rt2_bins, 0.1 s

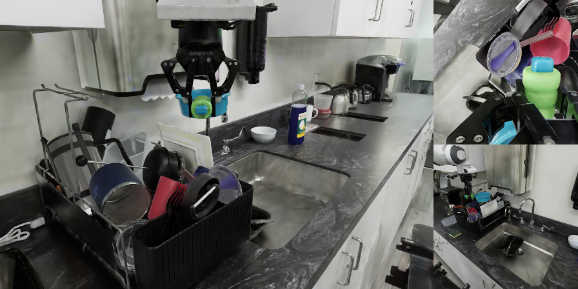R 564 160 318, 0 0 -100, 79 62 0, 36. Camera 247 567 435, 54 -77 -34, -82 -57 -1

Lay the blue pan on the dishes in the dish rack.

0 128 140 130 135 131 128 255
